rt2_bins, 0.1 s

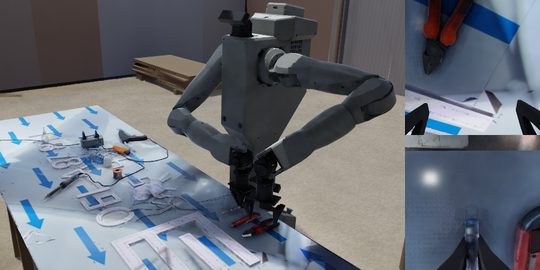R 292 279 27, -1 0 -100, -2 100 0, 10. L 372 499 99, 0 0 -100, -42 91 0, 89. Base. Head 0 54. Camera 1240 1435 877, -51 -79 -34, -84 55 0

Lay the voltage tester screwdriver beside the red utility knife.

0 130 128 127 128 127 128 255 128 128 128 128 128 128 1 128 128 128 128 128
